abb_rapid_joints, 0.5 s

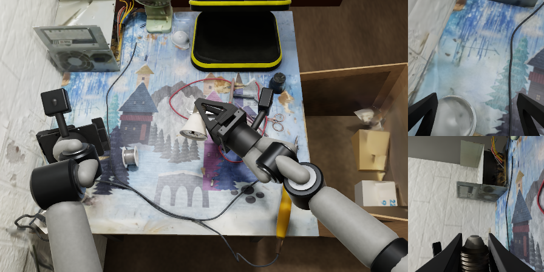R joints -24 35 -50 -84 117 7 -23, 542 -5 126, 68 73 -5, 7 -13 -99, 25. L joints 15 -12 6 -122 -16 63 0, 511 256 69, 68 23 -70, 29 -96 -2, 77. Camera 219 -26 711, 40 2 -91, 2 -100 -2
T_ROB_R: MoveAbsJ [-23.9,34.9,-50.4,-84.5,117.2,6.8,-22.6], vmax, fine, tool0;
T_ROB_R: g_MoveTo 24.6;
T_ROB_L: MoveAbsJ [15.1,-11.9,5.7,-122.0,-16.3,62.7,-0.2], vmax, fine, tool0;
T_ROB_L: g_MoveTo 77.2;

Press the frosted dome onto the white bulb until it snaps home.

T_ROB_R: g_MoveTo 0.0;
T_ROB_L: MoveAbsJ [7.5,-12.6,10.4,-117.2,-16.6,77.4,-0.7], vmax, fine, tool0;
T_ROB_L: g_MoveTo 77.7;
